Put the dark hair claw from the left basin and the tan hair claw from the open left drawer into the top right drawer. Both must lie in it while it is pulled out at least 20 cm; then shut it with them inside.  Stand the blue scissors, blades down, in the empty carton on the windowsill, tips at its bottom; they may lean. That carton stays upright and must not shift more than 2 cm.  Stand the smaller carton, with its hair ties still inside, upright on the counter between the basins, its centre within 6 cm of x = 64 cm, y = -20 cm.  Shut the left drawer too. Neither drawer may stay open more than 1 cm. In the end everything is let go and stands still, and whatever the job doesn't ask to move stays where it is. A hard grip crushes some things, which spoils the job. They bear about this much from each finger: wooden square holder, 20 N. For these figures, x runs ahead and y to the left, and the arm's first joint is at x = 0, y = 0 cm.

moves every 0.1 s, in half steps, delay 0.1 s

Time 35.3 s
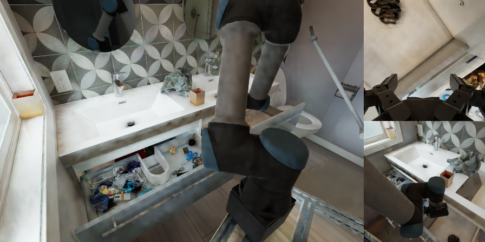C533 R558661472498600501488500401085

R358504441513548520488
R359506443514556523500
R365508450514564525500
R372510455517566527500
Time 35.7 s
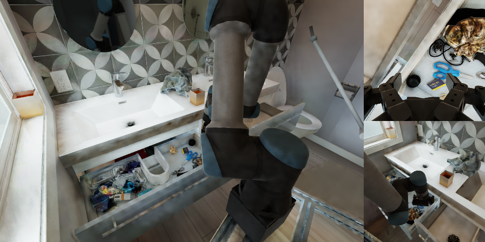C533 R533662462487599511459505409073

R375514458517566527500
R375516458515566527500
R379522465511554522500
R383530475509542519500
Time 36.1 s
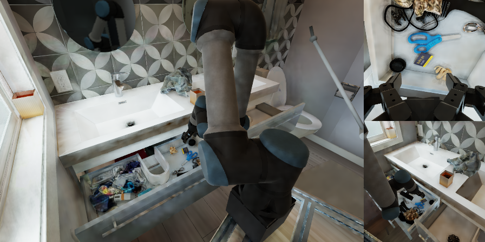C533 R510664455479594528424503435073

R406532487504522509500
R429528496503510505500
R465516500
R483508498
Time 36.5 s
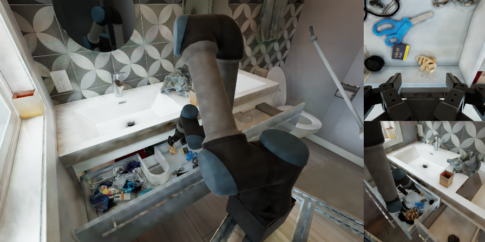C533 R495670453478591535415500447073

R497500497
R497500497
R499500496
R497500497
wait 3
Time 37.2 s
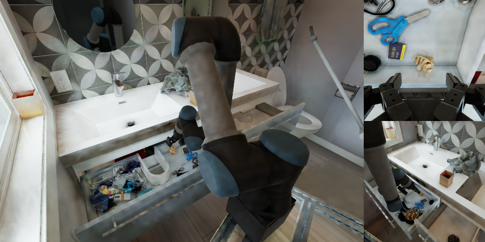C533 R494670453478591535416500446073

hold
R496516507
R491532514
R485552524
R484560527
R484564527
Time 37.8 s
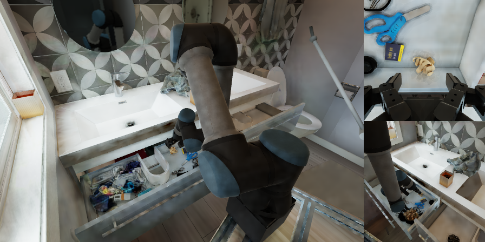C533 R492676456478591535416500446073

R485560522
R486554520
R486550520
R491540514
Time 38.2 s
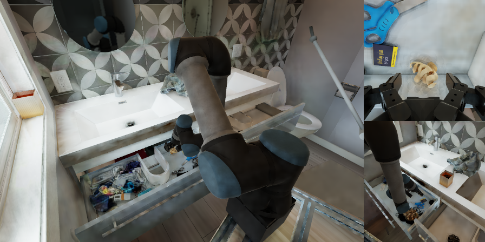C533 R489687460478591535416500446073

R492530510
R497516505
R497506503
R500502500498500500460
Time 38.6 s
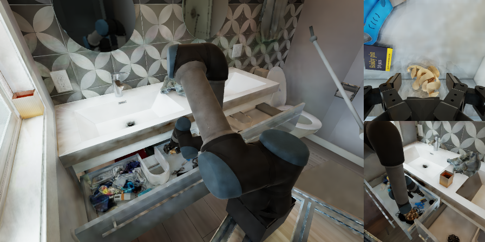C533 R488691461478591535416500446073

R500502500498500500460
R500500500500500500460
R500498502502500500460
R500500502500500500460
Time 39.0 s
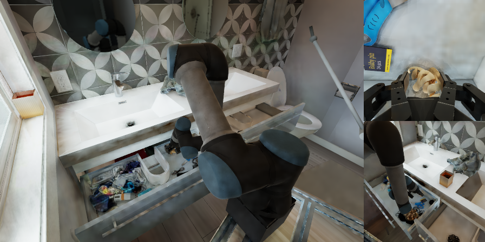C533 R488692461478591534416500446048

R500500500498500500460
R500500500500500500460
hold
hold
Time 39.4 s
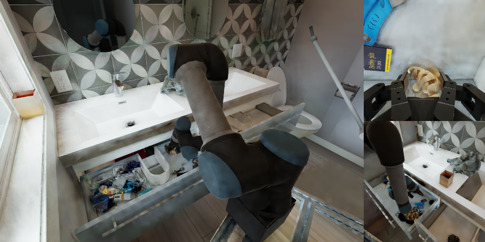C533 R488692461478591534416500446048

hold
hold
R502486493
R507470488
R512446481
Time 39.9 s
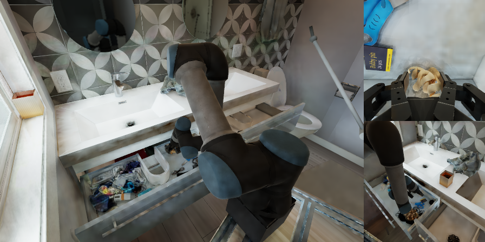C533 R488691461478591534416500446048

R516434480
R511452487
R505478497
hold
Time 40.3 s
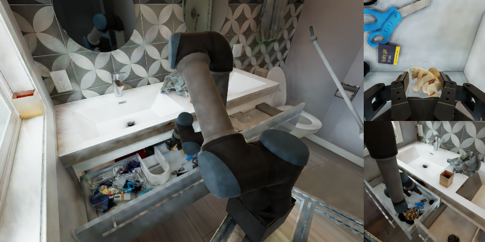C533 R490682457478591534416500446048

hold
R509476494
R515454484
R549432488
R576428498
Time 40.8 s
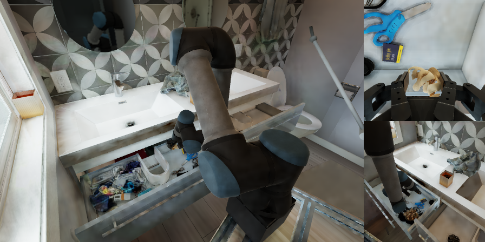C533 R493677456478591534416500446048

R612444522
R624464536
R637480547
R637480547
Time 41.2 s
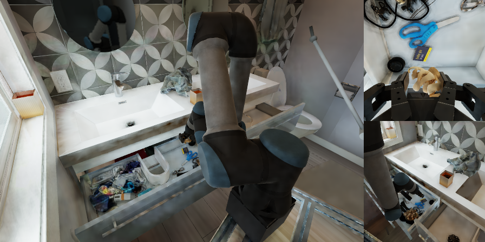C533 R512668460478591535416500446048

R635482550498500499490
R634484552
R630490561495500497490
R630496570495500495490
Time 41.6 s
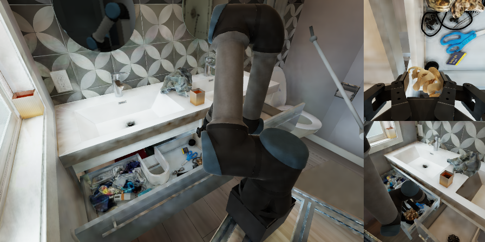C533 R537665469479592533416500446048

R621504584490500492490
R616512589486500491490
R602528591485500489490
R594544584485500489490
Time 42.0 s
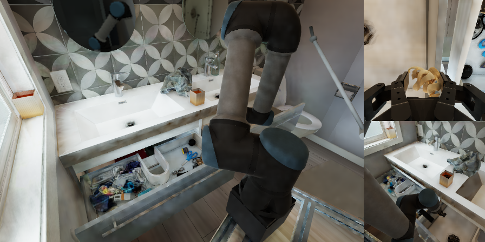C533 R558666484483595526416500446048

R563572557490500492490
R539592532493500496490
R512598507
R507590502
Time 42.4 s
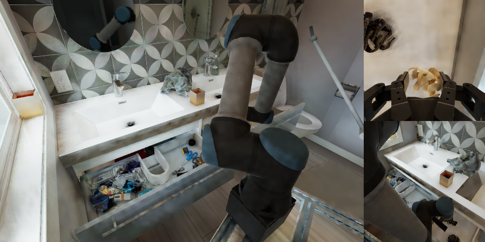C533 R569678493487597521416500446048

R502568500
R501552498
R502526500
R501514498
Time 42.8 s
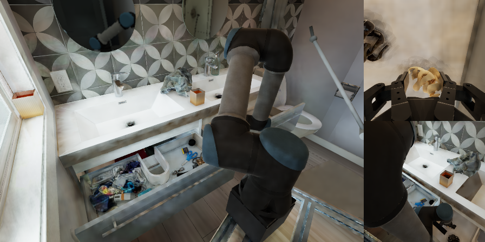C533 R569690494487597520416500446048

R502504500
R501504498
R500504498
R500504498
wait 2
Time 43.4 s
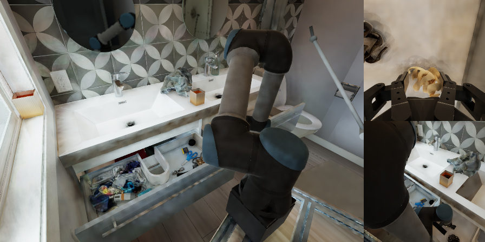C533 R569690493487597520416500446048

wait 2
R500502500500500500522
R500502500500500500522
R500500500500500500522
R500500500500500500516
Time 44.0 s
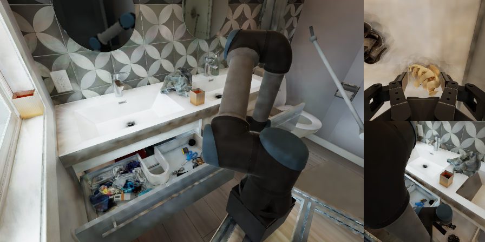C533 R569691493487597520416500446060

R500500500500500500505
hold
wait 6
R500474500
R500448500
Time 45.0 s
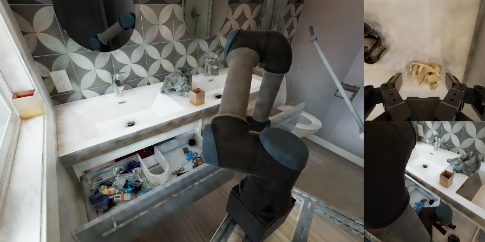C533 R569691493487597520416500446070

R504408499502500501460
R507388496505500503460
R522370482510500508460
R534366471515500511460
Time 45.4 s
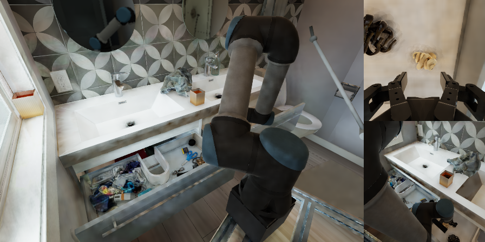C533 R570675493486597522416500446047

R546364460522500513460
R549362457524500513470
R561374444522500513479
R570386432519500512495
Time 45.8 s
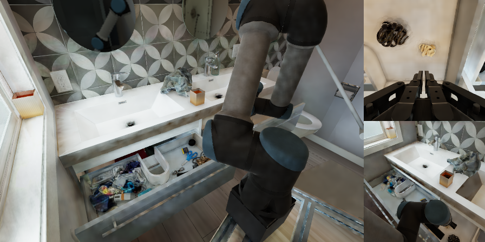C533 R578651485478592534416500446003

R582420412514500509500
R589442400512500505500
R593476391507500502500
R595492389
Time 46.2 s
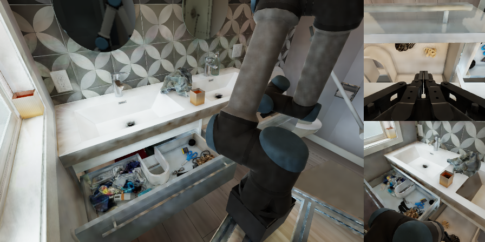C533 R593637469474587541416500446001

R587522399
R581538409
R558568441
R543586463
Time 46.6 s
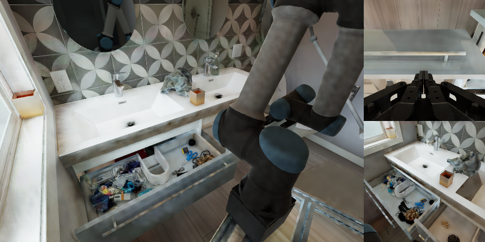C533 R609641452474587542416501446001

R519592491
R508582500
R498564511
R493554512
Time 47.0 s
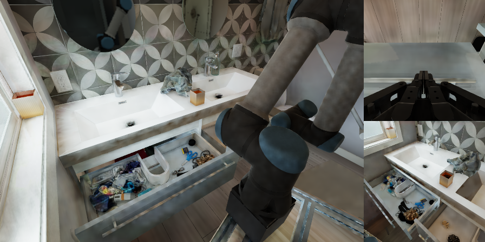C533 R613657449474587542416501446001

R494528510
R495512505
hold
hold
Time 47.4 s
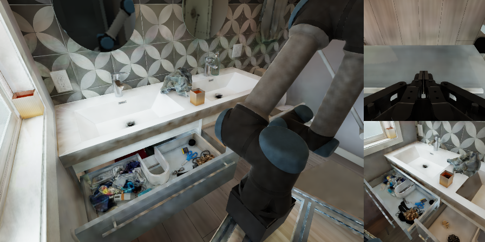C533 R612662450474587542416500446001

R496500507
R491500514
R488500519
R486500520
R485500522
R485500522
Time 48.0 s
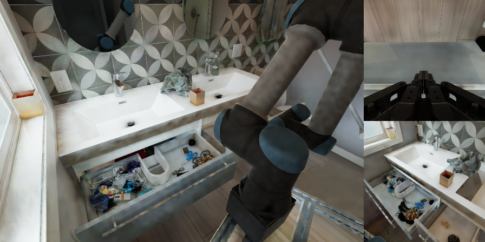C533 R610662454474587542416501446001

R480502529
R476502537
R469500549
R466500554
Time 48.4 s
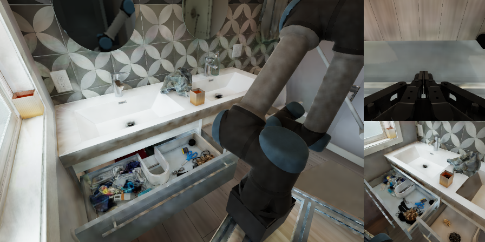C533 R606662459474587542416500446001

R459500561
R457500568
R452500573
R452500573
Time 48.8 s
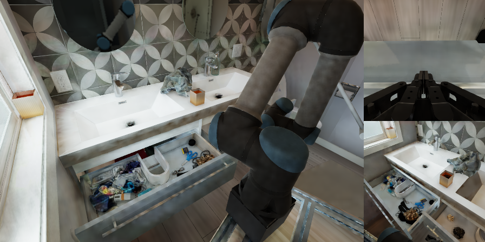C533 R599662470474587542416500446001

R452500573
R452500573
R453500571
R455500568
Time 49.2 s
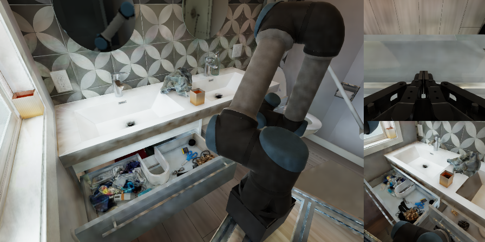C533 R591662483474587542416500446001

R459500561
R462500556
R468502547
R472502540
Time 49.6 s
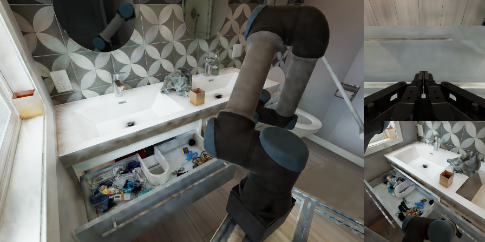C533 R584662494474587542416501446001

R480502529
R485502522
R487502515
R489502513
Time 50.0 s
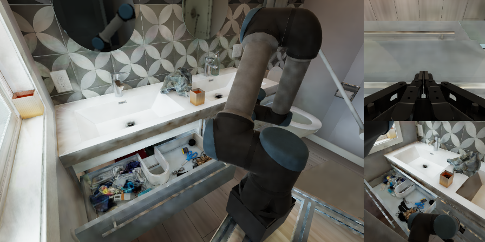C533 R581662500474587543416501446001

R493502506
R495502503
hold
hold
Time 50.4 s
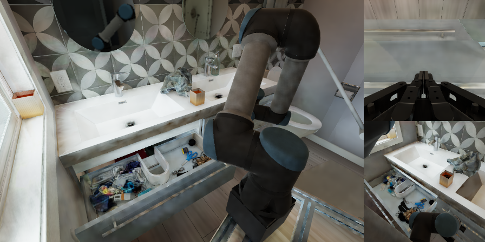C533 R580662501474587542416501446001

hold
hold
R497500503
R495500505
R497500505
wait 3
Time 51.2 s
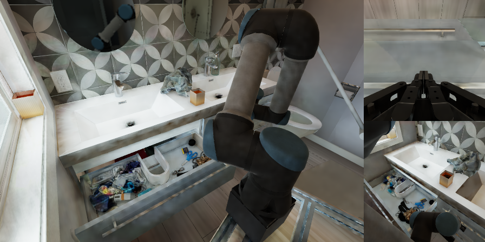C533 R579662501473587542416500446001

R509492479
R521482460499502502499
R503472427492516502540
R477468411486528503540
R433472401479544505540
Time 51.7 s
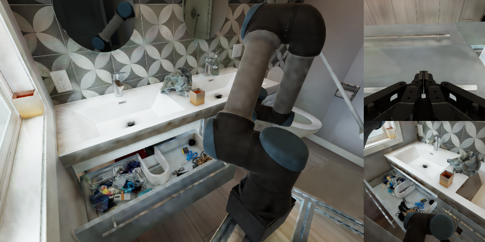C533 R580659493474588541413498451008

R412476408475552506529
R396478410471556507516
R396478408471556507500
R394482408470554505500
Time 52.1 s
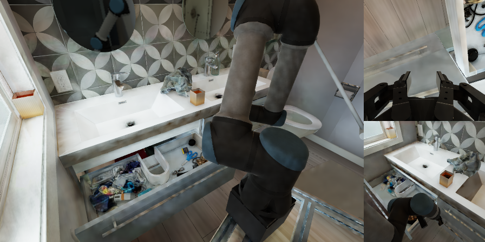C533 R564656475482593532402488482042

R390486411470554503500
R389496416466550502500
R385504416463550501500
R383520425456544498500
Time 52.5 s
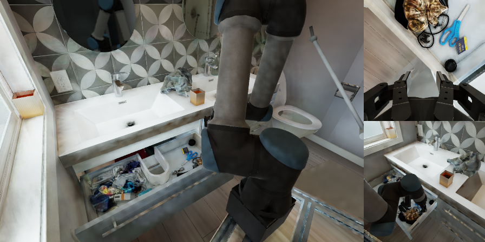C533 R543655459488598517403485518042

R381530432453540495500
R390540444458532496500
R399546446464526496500
R427544462479516499500
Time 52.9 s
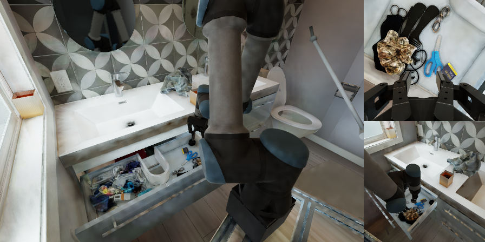C533 R522661446492599491410496543042

R450540471489508498500
R478522487
R492510494
hold
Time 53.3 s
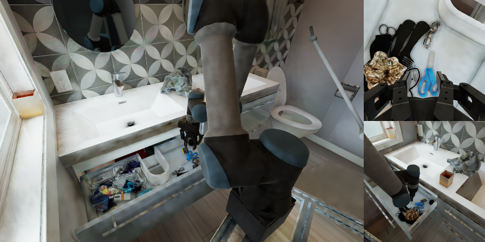C533 R514667441492598484412500548042

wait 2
R497524505500500500494
R494548508500500500494
R490574511500500500494
R488580509
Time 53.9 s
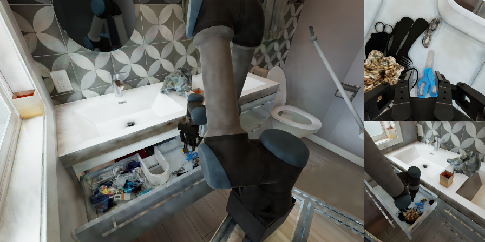C533 R513672442492598485412500548036

R486582510
R488578509
R493564506
R497552503
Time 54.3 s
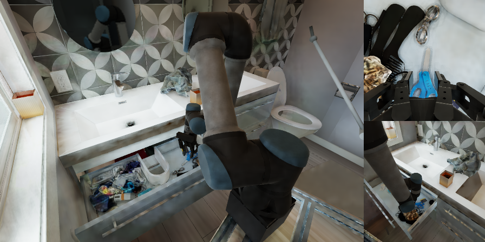C533 R511687444492598485412500548036

R498532500
R498522500
R498510499
R498504499
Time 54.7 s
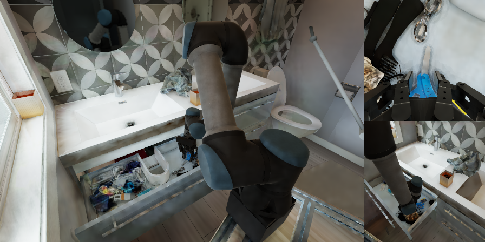C533 R511693444492598485412500548036

R498500500500500500464
R498500500500500500464
R498500500500500500464
R497494497500500500478
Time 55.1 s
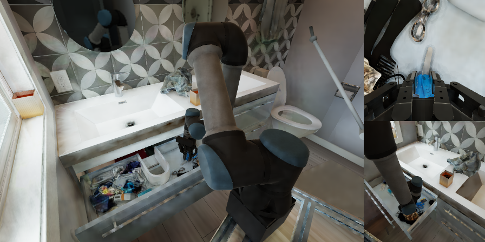C533 R510692444491598485412500548022

R500496498500500500478
R500496498500500500478
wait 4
R499490494
R497482488
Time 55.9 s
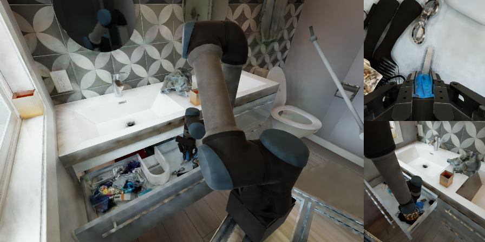C533 R510692444491598485412500548022

R488480486500512500490
R478482487500522500490
R465490490500536500490
R459492493500540500490
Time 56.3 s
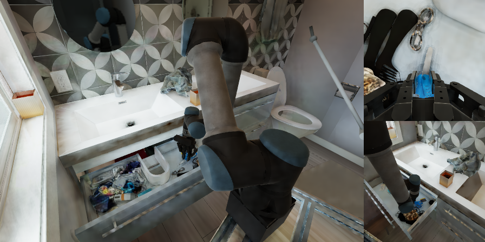C533 R508689441490598485417500556022

R456496498500544500490
R458498496500544500490
R467506498502536500490
R474516496500528500490
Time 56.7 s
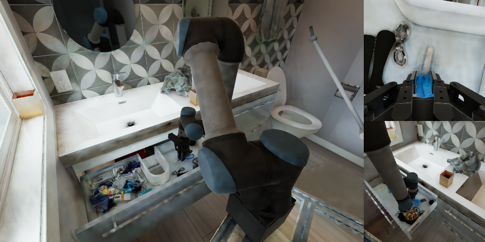C533 R500688441487598488435500576022

R487522497500514500490
R491522498
R498514499
R498508500
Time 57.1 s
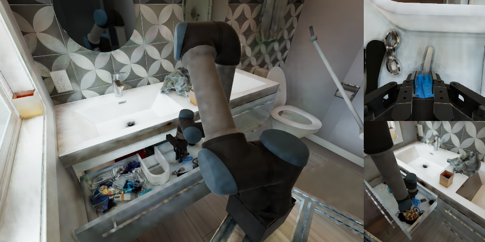C533 R498691440486598490442500582022

hold
hold
R500504498
R500504498
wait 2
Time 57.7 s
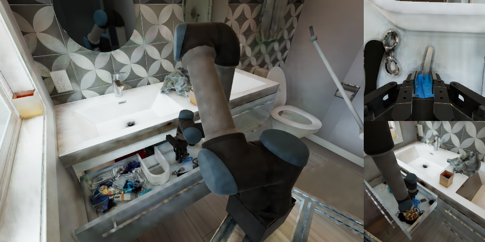C533 R498691440486598490442500582022

hold
R500500500500500500514
R500500500500500500513
R500500500500500500513
R500500500500500500508
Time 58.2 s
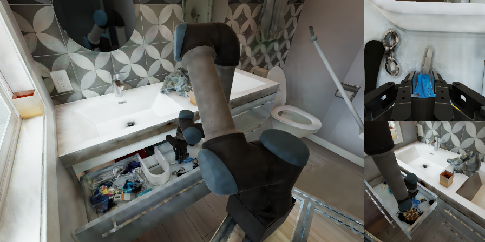C533 R498691440486598490442500582031

hold
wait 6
R502478500499500502500
R502458501497500505500
R510448508486500520507
